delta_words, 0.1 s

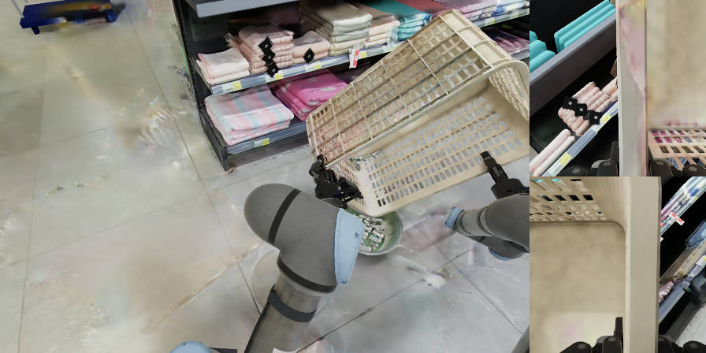R 737 658 666, -2 -9 100, 72 69 8, 19. L 185 659 658, 1 -12 99, 71 70 8, 21. Camera 1107, -1 75 66, 100 1 0

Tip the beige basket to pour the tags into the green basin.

R right 1 up 2 near 1 tipaway 1 close 19 L right 2 up 1 tipaway 0 close 20
